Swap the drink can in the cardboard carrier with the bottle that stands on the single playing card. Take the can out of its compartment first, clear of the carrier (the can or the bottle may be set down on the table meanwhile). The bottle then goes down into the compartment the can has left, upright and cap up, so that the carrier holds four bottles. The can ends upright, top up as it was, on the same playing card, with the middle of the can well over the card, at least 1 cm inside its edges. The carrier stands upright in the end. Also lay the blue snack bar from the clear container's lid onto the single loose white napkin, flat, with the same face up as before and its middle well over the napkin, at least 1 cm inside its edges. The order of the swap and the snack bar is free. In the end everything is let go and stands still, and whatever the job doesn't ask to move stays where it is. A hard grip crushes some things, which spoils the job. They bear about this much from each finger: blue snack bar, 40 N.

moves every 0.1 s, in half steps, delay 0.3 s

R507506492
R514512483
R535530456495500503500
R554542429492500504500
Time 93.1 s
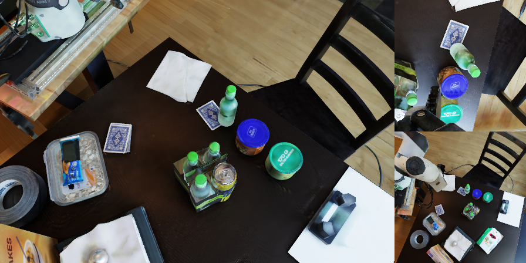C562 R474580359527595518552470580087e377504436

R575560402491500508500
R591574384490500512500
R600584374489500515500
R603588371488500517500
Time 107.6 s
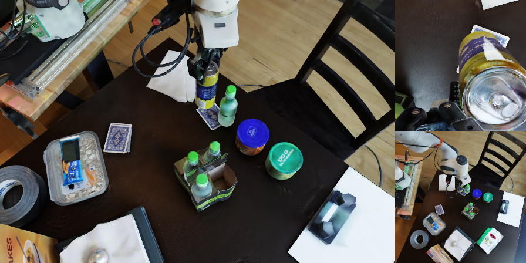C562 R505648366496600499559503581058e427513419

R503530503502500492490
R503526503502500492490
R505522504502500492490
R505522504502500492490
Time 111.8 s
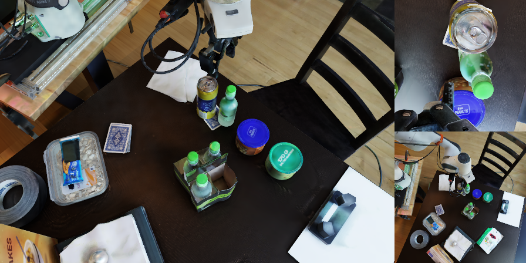C562 R516637363504600500558497582058e426513419

R516520490501504509500
R511514493501504509500
R510512495502504507500
R508514494502504507500
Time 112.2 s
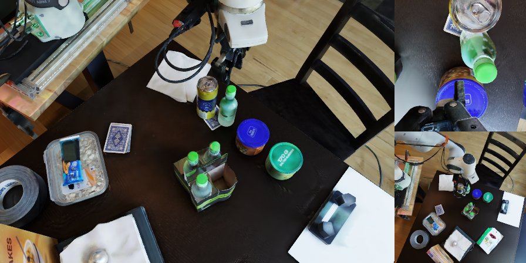C562 R519640361503600499557499582051e431515417

R508514494500504506500
R506512494
R504508495
hold
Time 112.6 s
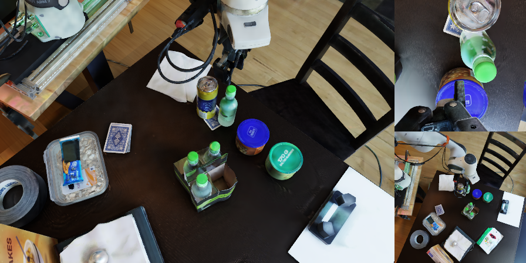C562 R520640360501600500558499581051e432516417

hold
R497494501
R497494503
R497496503
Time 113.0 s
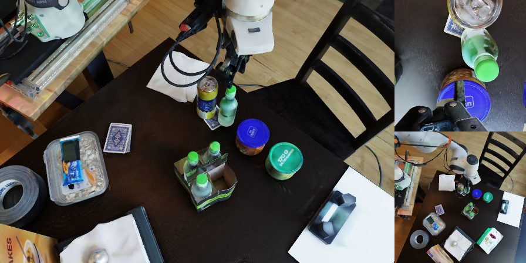C562 R521642360500600500559500581051e434518416

R495496503
R495496503
R494496500
R496496501
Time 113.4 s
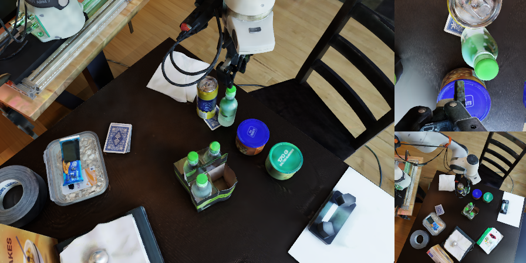C562 R521642360500600500559500581051e434518416

R495496503
R495498503
R495498503
R495500503
R495500503
R495502503
hold
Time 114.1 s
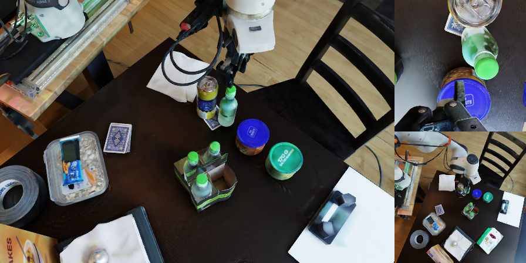C562 R521641360500600500559500581051e434518416

hold
hold
hold
hold
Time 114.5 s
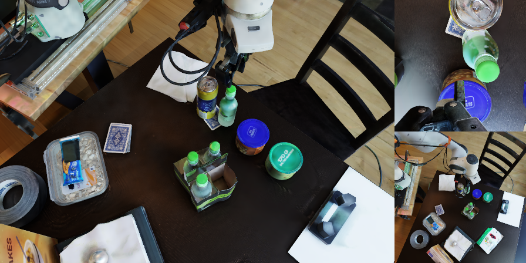C562 R520642360499600500559500581051e434517417

hold
R503512499501500498494
R503524499501500498494
R504544499
R507558498
R511564497
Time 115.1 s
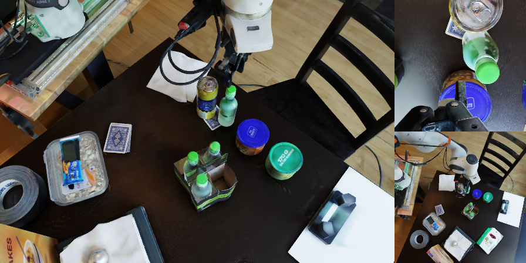C562 R520642360499600500559500581048e434518417

R514558496
R516552495
R516544495
R516538495
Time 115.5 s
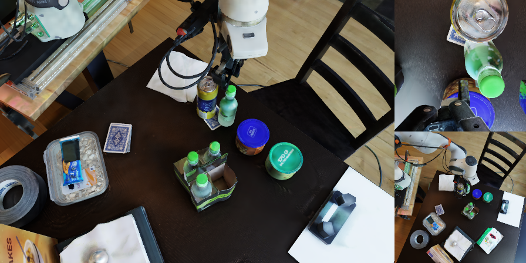C562 R518648361498600500559501581045e435519416

R516536495
R518532495
R516532495
R516534497502502494500
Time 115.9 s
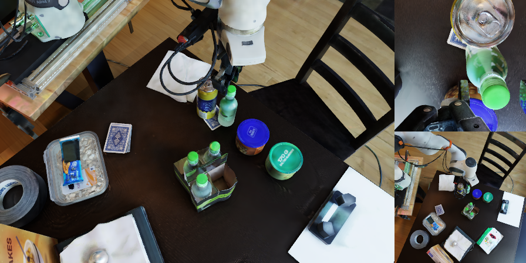C562 R518652361498600499559502581045e437520416

R516532497502502494500
R516528497504502495500
R516524497504502495500
R518518495504502495500
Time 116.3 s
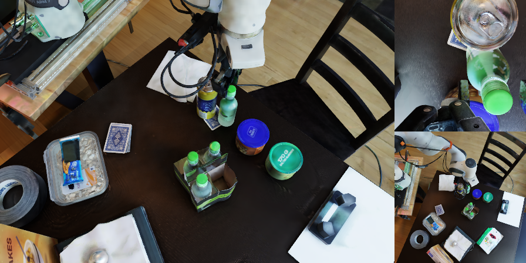C562 R518655360497600499558503581045e439521415

R518516495502502494500
R518516495502502494500
R518516495502502494500
R516516497504500495460
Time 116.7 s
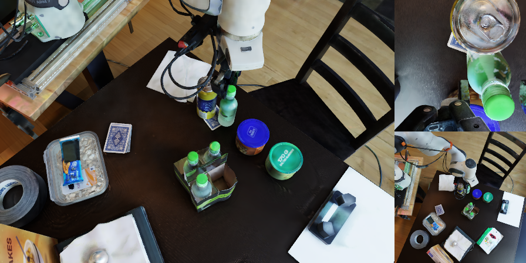C562 R518655361497600499558503581045e439522415

R512512495503500497460
R509506492501498498460
R507500492501498498466
R506498495500498500475
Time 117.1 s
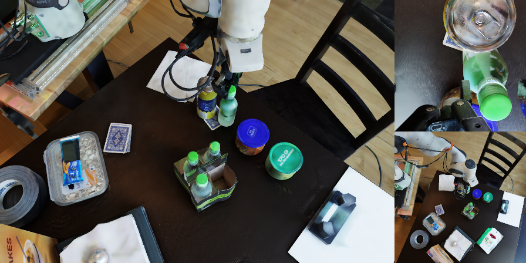C562 R519657361499600500560501580038e440523415

R503498499500498500475
R503498499500500500475
hold
hold
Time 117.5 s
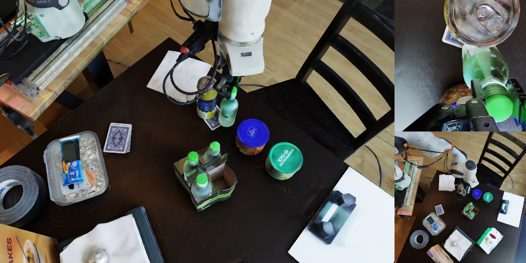C562 R520658360500600500559500581025e441523414

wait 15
R497486503
R497476503
R492454506501500503490
R484434510503500505490
R483398507503500505490
R482370505
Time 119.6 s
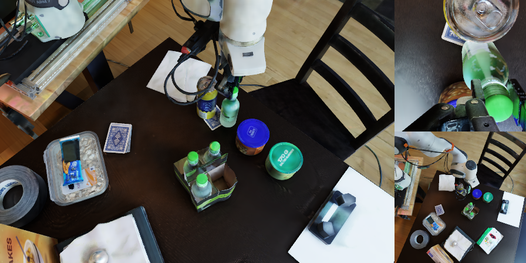C562 R521657360500600500559500581025e440523414

R482346490
R480334477
R479342447494498505490
R480354423494498505490
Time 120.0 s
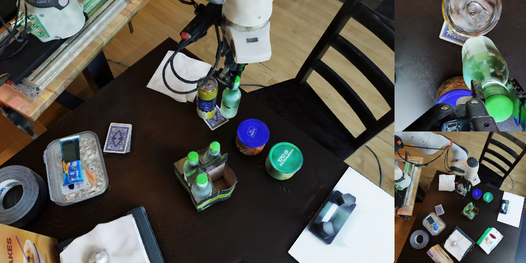C562 R521644361499600503559498581025e435519415

R481386387495498503490
R483414361493496502490
R482448342493496502490
R488474331495496503490
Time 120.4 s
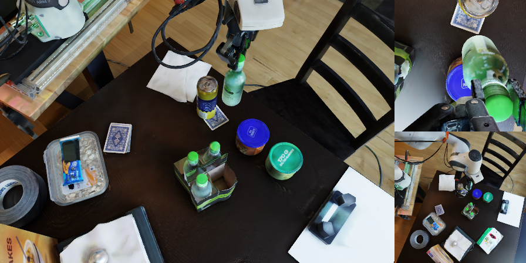C562 R520621354500600503560497580025e428514416

R495500333497494503490
R503516337499494504490
R508524360499494504490
R510524380
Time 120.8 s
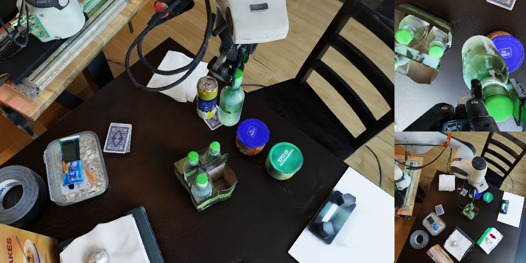C562 R515609332501600501560499580025e428516411

R513518412
R515510438
R514504462
R513500479
